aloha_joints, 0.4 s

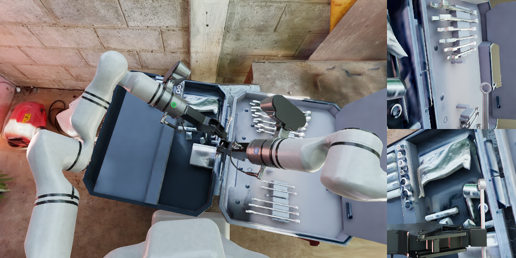R joints 76 28 -139 -121 -59 -48 265, 291 -80 137, 23 44 -86, -30 -81 -50, 3. L joints -75 -94 100 41 65 92 -190, 334 -87 136, -31 -81 -50, -17 -47 87, 8. Camera 152 0 705, 33 -1 -94, 1 -100 1
[-1.307, -1.644, 1.743, 0.707, 1.140, 1.614, -3.324, 0.12, 1.320, 0.486, -2.422, -2.111, -1.034, -0.838, 4.629, 0.05]

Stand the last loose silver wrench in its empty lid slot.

[-1.307, -1.626, 1.737, 0.696, 1.134, 1.636, -3.319, 0.28, 1.299, 0.459, -2.416, -2.125, -1.018, -0.832, 4.613, 0.00]
